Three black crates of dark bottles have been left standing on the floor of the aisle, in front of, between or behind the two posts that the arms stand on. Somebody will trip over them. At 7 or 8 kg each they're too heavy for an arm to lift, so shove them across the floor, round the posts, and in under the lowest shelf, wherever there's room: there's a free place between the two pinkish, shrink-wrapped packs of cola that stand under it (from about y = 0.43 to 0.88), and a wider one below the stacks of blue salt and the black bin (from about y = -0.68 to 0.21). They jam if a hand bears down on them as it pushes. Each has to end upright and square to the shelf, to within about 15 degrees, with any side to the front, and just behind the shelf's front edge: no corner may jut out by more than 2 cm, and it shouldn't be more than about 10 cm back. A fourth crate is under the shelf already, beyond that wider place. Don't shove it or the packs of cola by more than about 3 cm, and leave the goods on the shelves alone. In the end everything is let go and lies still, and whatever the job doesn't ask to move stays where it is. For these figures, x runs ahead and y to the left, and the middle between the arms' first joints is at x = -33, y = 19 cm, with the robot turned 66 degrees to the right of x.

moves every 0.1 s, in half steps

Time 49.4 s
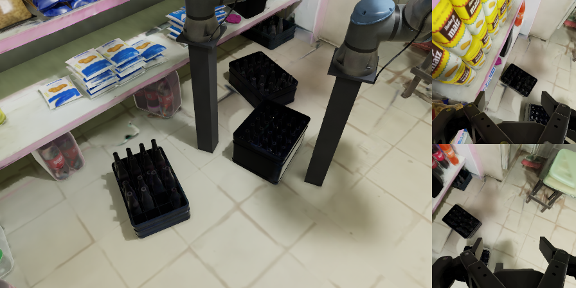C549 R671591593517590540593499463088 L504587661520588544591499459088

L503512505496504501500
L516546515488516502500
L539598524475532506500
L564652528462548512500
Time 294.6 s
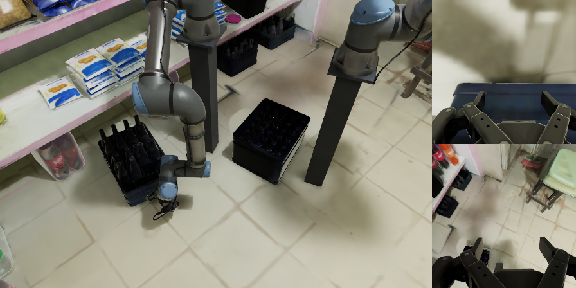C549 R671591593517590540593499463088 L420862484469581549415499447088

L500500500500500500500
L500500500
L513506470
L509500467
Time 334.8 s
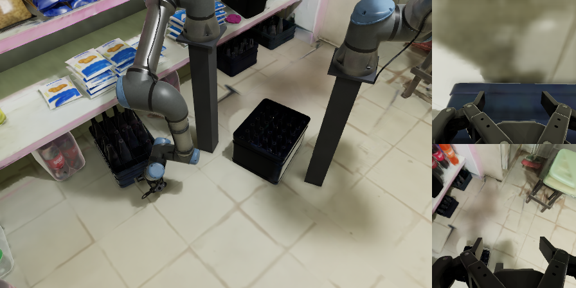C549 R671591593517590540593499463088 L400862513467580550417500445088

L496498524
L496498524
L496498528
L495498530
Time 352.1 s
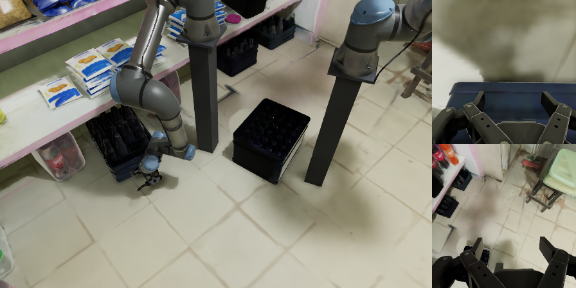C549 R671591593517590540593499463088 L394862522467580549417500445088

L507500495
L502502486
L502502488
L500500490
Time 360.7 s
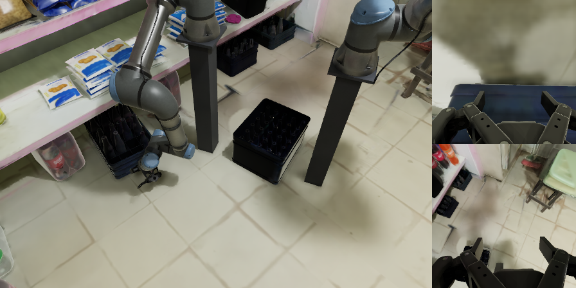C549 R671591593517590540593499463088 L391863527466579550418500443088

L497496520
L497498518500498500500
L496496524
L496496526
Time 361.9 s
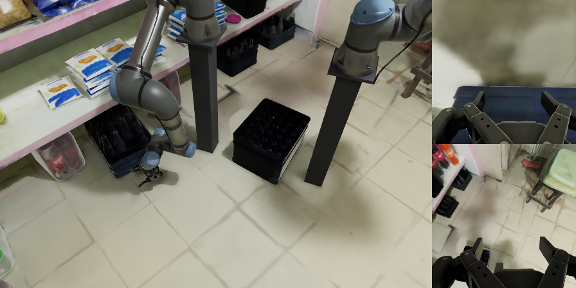C549 R671591593517590540593499463088 L392863528465580549418500442088

L496496516
L495496517
L496496516
L497496518500498500500
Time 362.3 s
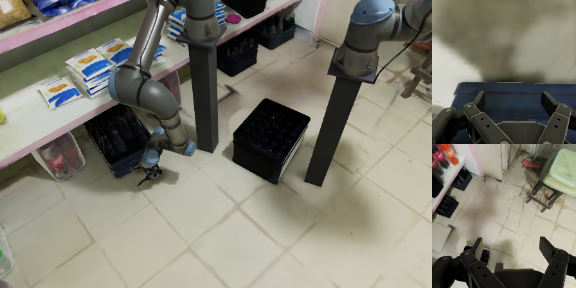C549 R671591593517590540593499463088 L392862530465580549418500442088

L497496522
L496496528
L500500500500500500500
L500500500
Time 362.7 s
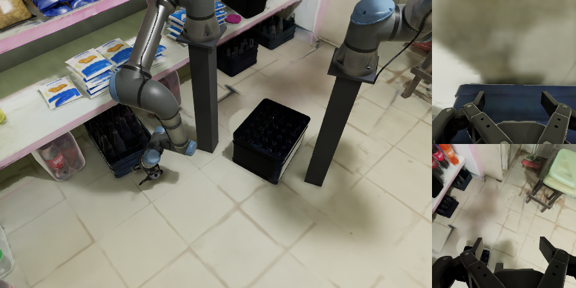C549 R671591593517590540593499463088 L392862530465581548419500442088

hold
L503502492
hold
L499498506
L498496514502500500500
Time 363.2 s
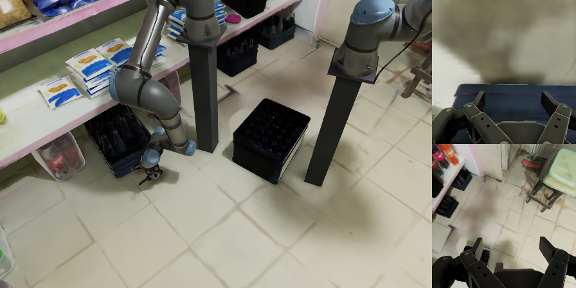C549 R671591593517590540593499463088 L392862530465581548419500442088

L497496520
L495496517
L497496522
L495496530504498503500
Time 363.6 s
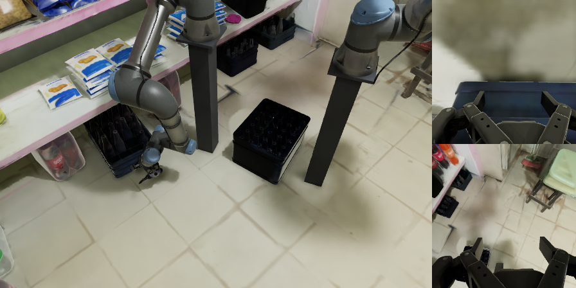C549 R671591593517590540593499463088 L392862531465581548419499442088

L493496533
L500500500500500500500
L500500500
L506504489
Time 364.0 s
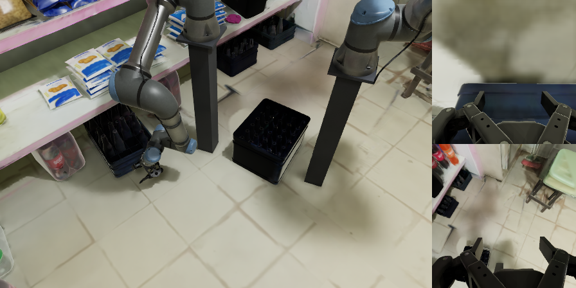C549 R671591593517590540593499463088 L393862532465581547419499442088

L499502492
L501502492
L491504491502500500500
L482508483
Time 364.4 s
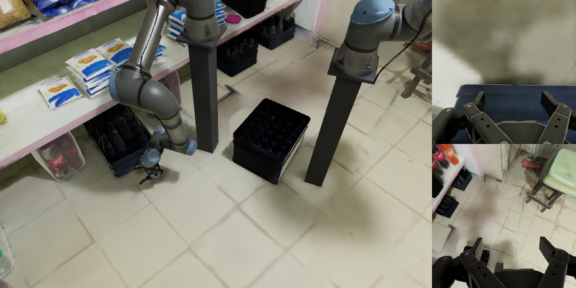C549 R671591593517590540593499463088 L392862530465580548419500442088

L479508480504500501500
L486504498
L494498511
L497498520
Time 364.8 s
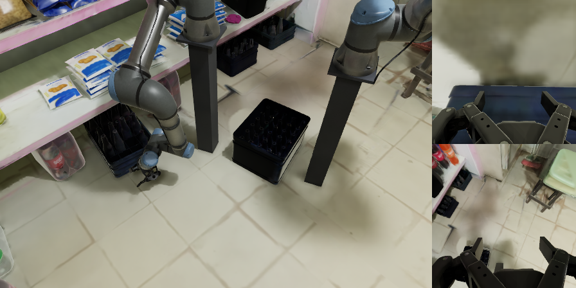C549 R671591593517590540593499463088 L390863529465580549419500442088

L497496520
L495496519
L495496521
L494496525
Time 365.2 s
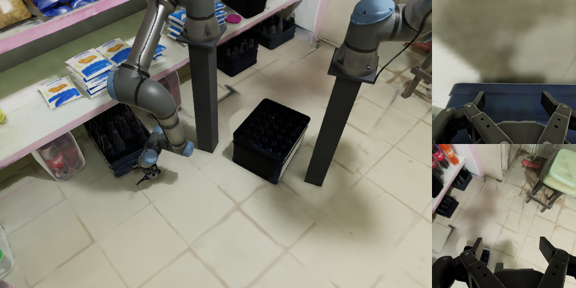C549 R671591593517590540593499463088 L390863530465580548419500442088

L500500500500500500500
L500500500
hold
L505500497
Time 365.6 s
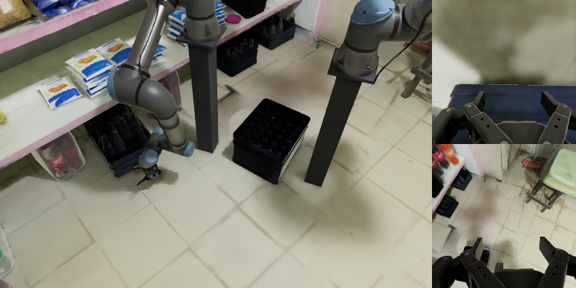C549 R671591593517590540593499463088 L390863530465580548419500441088

hold
L499498506
L496498514502500502500
L495496517
L495496519
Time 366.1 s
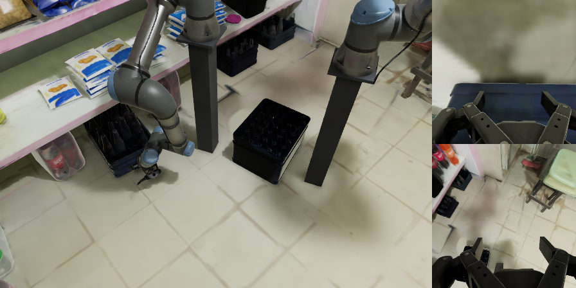C549 R671591593517590540593499463088 L390863531465580548419499441088

L494496525
L493496531
L500500500500500500500
L500500500
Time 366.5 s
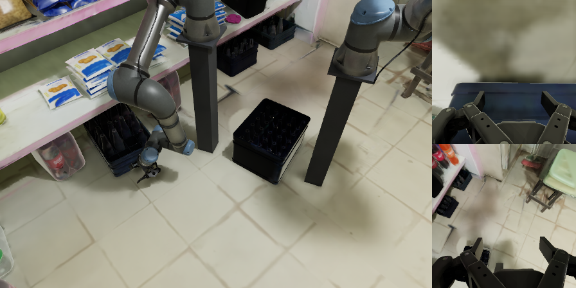C549 R671591593517590540593499463088 L390862532465581548419499442088

L511504483
L504502486
L501502492
L497498506502500498500
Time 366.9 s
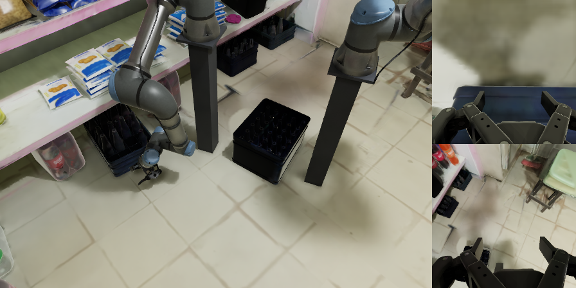C549 R671591593517590540593499463088 L391863531465580548419499441088

L496496514
L497496520
L496496516
L496496516
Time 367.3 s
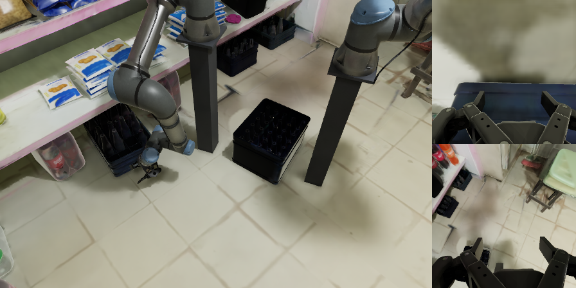C549 R671591593517590540593499463088 L390862533465580548419500441088

L495496519
L494496523
L493496529
L500500500500500500500
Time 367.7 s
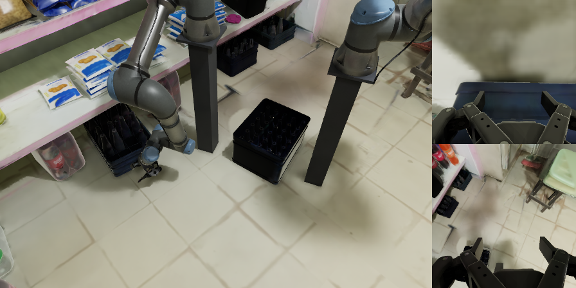C549 R671591593517590540593499463088 L391862534465581548419500441088

L500500500
L503502492
L499498492
L501500492
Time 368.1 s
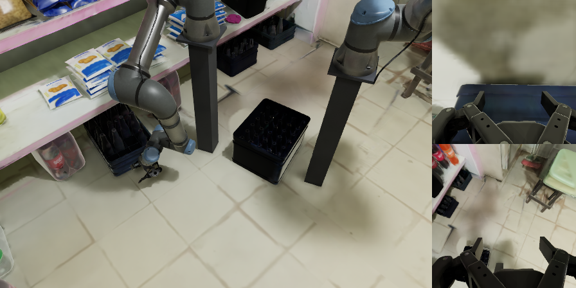C549 R671591593517590540593499463088 L391862533465581548419500441088

hold
L492502489502500500500
L483506481
L479506479
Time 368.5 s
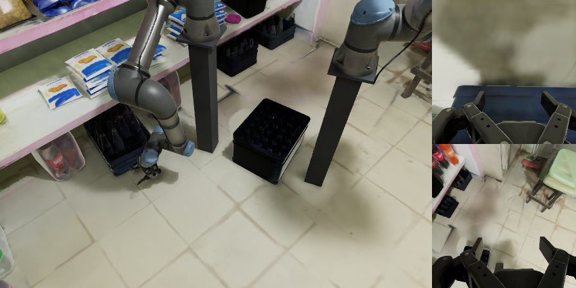C549 R671591593517590540593499463088 L389863531465580549419500441088

L486502496
L494498511
L495496519502498500500
L497496522
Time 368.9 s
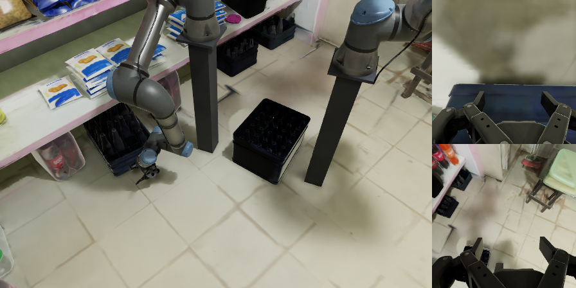C549 R671591593517590540593499463088 L388863532465580549419500441088

L497496520
L497496522
L496496528
L495496534
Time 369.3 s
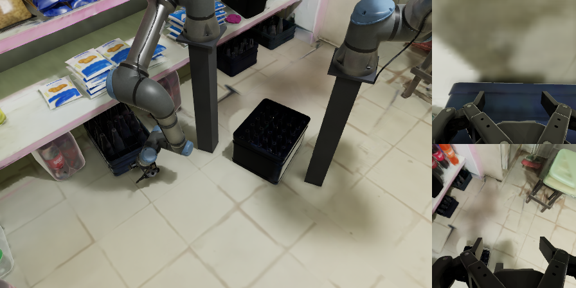C549 R671591593517590540593499463088 L388862533465580548419500441088

L495496534
L500500500500500500500
L500500500
hold
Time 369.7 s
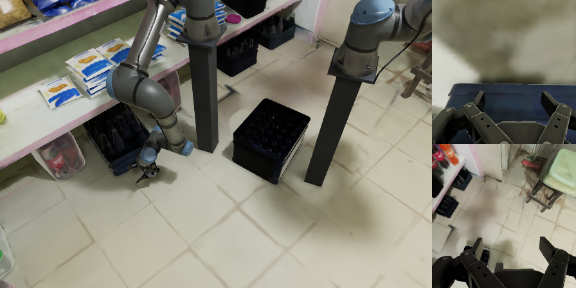C549 R671591593517590540593499463088 L388863532465580548419500441088

L507500495
L500500498
L499498506
L496498512502502500500
L495496519
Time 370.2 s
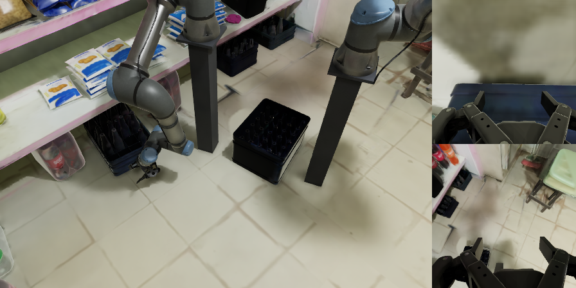C549 R671591593517590540593499463088 L388862533465580548419500441088

L495496519
L495496519500498502500
L494494525
L500500500500500500500
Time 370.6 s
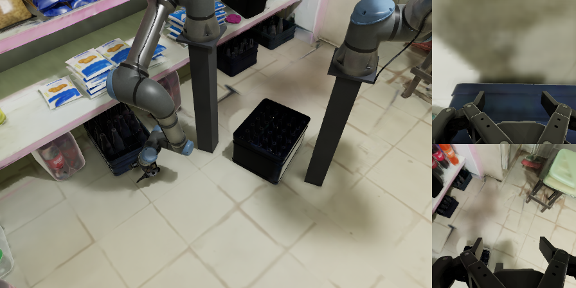C549 R671591593517590540593499463088 L388862534465581548419500441088

L500500500
L508506485
L500502488
L500500498
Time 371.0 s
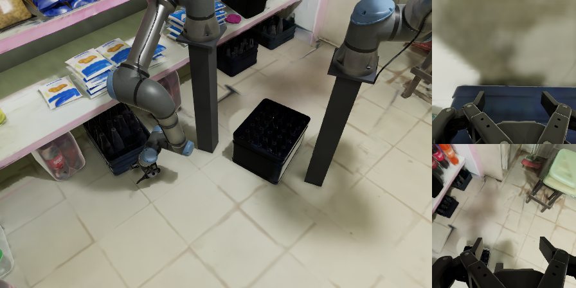C549 R671591593517590540593499463088 L389863533465580548419500441088

L498498512502500502500
L495496517
L497496520
L497496522500498500500
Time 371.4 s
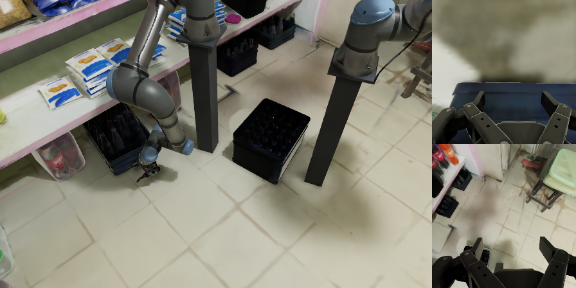C549 R671591593517590540593499463088 L388862535464580548419500441088

L497496520
L496496526
L500500500500500500500
L500500500
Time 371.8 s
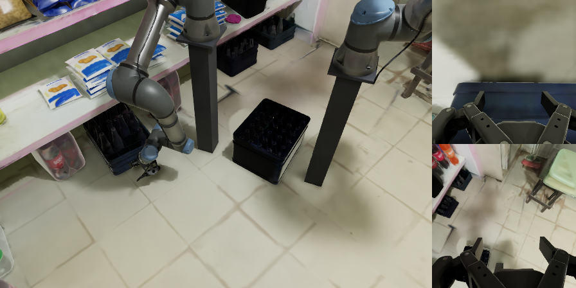C549 R671591593517590540593499463088 L389862535465581547419499441088

L506504489
L499502492
L501502494
hold
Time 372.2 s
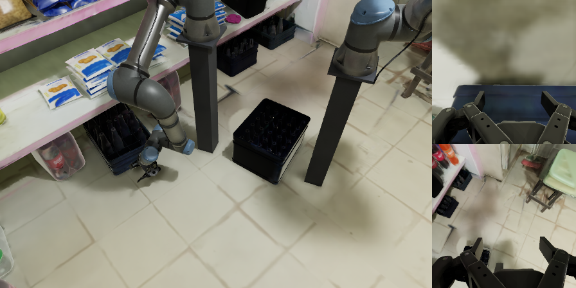C549 R671591593517590540593499463088 L389862534464580547419499441088

L499498508504500501500
L498498514
L497496520
L497496520
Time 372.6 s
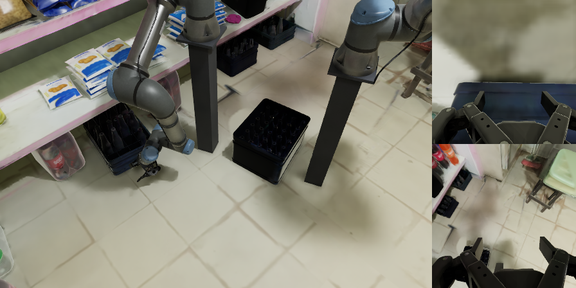C549 R671591593517590540593499463088 L389862536464580548419500441088

L499496522
L496496524502498500500
L495496530
L494496536
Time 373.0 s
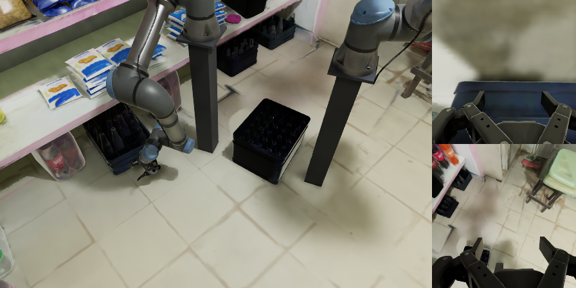C549 R671591593517590540593499463088 L389862536464580548420499440088

L500500500500500500500
L500500500
L506504487
L500502490
